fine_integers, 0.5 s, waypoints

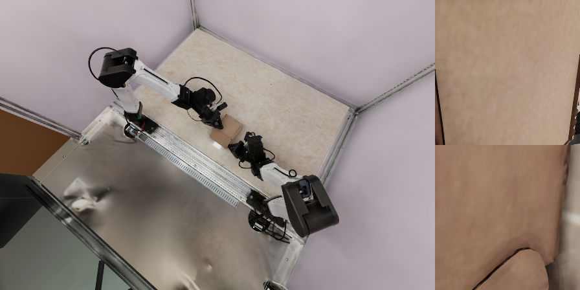R 147 -92 37, 8 78 -62, -1 -62 -79, 0. L 197 2 70, 5 -76 -64, 0 -64 77, 0. Camera -81 -171 819, 24 17 -96, 57 -82 0
14703,-9233,3694,-22357,596,-800,0,19671,172,7029,22696,221,606,0

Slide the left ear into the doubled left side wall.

15446,-9030,3118,-22382,622,-735,0,19631,255,6700,22848,307,591,0
